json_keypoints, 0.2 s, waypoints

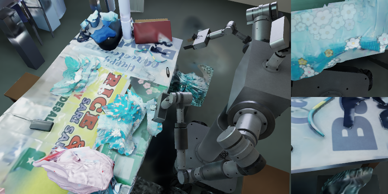R 368 -446 185, 79 -1 -62, -2 -100 0, 78. L 385 145 124, 31 -16 -94, 16 -96 22, 78. Camera 207 722 1176, 22 -52 -83, -92 -38 0
{"right": {"points": [273.9, -444.7, 259.7, 368.9, -397.5, 185.2, 367.4, -495.3, 185.5]}, "left": {"points": [347.9, 164.4, 236.7, 392.9, 98.3, 134.7, 377.1, 192.7, 113.6]}}

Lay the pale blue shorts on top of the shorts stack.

{"right": {"points": [273.9, -444.6, 259.9, 368.9, -397.4, 185.5, 367.4, -495.2, 185.8]}, "left": {"points": [346.3, 130.1, 225.4, 393.5, 75.5, 117.9, 371.8, 169.5, 104.7]}}
